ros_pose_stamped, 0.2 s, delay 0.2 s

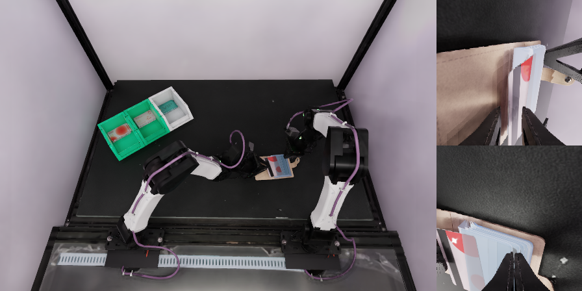R 335 -260 27, -7 40 -91, 17 -90 -41, 0. L 286 -171 22, 22 -84 -50, 12 -49 87, 16. Camera -171 -12 956, 51 3 -86, 2 -100 -2
right_pose: {position: {x: 0.3345, y: -0.2596, z: 0.0270}, orientation: {x: -0.974, y: -0.094, z: 0.019, w: 0.206}}
right_gripper: {position: 0.0000}
left_pose: {position: {x: 0.2860, y: -0.1707, z: 0.0225}, orientation: {x: 0.860, y: 0.106, z: 0.065, w: 0.496}}
left_gripper: {position: 0.0159}

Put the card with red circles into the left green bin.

right_pose: {position: {x: 0.3345, y: -0.2606, z: 0.0244}, orientation: {x: -0.975, y: -0.094, z: 0.019, w: 0.201}}
left_pose: {position: {x: 0.2889, y: -0.1772, z: 0.0190}, orientation: {x: 0.862, y: 0.111, z: 0.061, w: 0.491}}
left_gripper: {position: 0.0171}
